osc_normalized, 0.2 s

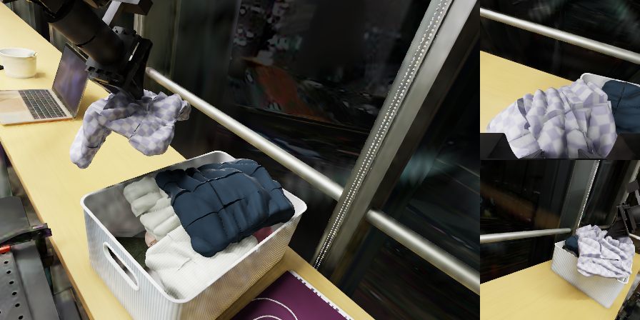R 511 148 322, 73 28 -62, 42 -90 10, 35. Camera 310 -412 551, 59 64 -48, 79 -57 21

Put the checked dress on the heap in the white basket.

[0.042, -0.124, -0.001, 0.001, 0.003, -0.073, 1.00]
